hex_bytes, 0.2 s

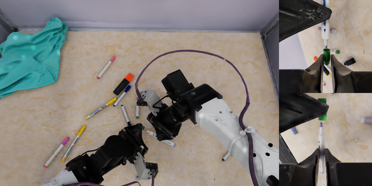R 63 661 105, -53 83 -17, 41 43 81, 12. L -3 666 125, 69 54 48, -26 81 -53, 11. Camera 747, 0 93 36, 100 1 0

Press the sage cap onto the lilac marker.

800800800800800800FFF7FD802804800800800FFF
